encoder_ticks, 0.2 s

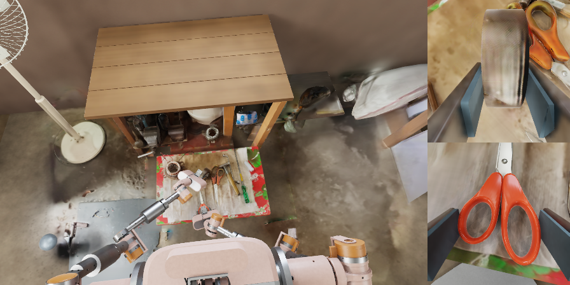R joints 113 -103 -146 -52 -16 52 54, 379 22 34, 56 11 -82, 19 -98 0, 65. L joints -111 -99 146 -51 -4 36 -15, 570 20 83, 44 -38 -81, -67 -74 -1, 29. Camera 1 -23 1516, 48 -3 -88, -10 -99 -2
3335,875,389,1459,1867,2638,2665,65,782,925,3712,1471,2001,2453,1881,29

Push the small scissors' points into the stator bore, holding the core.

3331,966,393,1330,1972,2650,2525,60,782,925,3712,1471,2001,2453,1881,25
